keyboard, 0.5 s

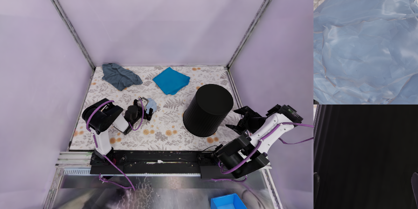R 385 660 289, -22 90 38, -58 19 -79, 89. L -79 836 449, 52 34 78, 83 0 -55, 88. Camera 859, -2 87 50, 100 2 0

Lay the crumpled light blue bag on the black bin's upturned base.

L> r1 x25
